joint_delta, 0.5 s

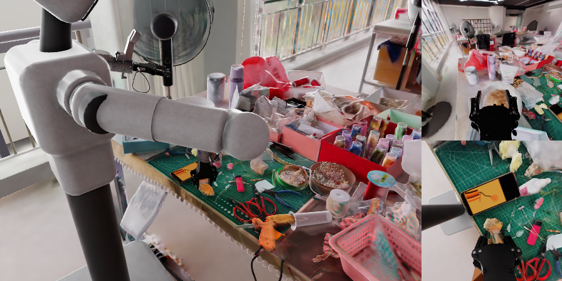R joints 85 53 -116 -116 66 52 6, 324 -143 26, 7 20 -98, 94 -35 0, 36. L joints 6 12 -30 -127 -1 47 -46, 469 331 265, 93 -26 -26, -28 -96 -2, 70. Camera -171 -846 713, 51 69 -51, 80 -60 0

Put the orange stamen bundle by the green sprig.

R524490466502511481495518
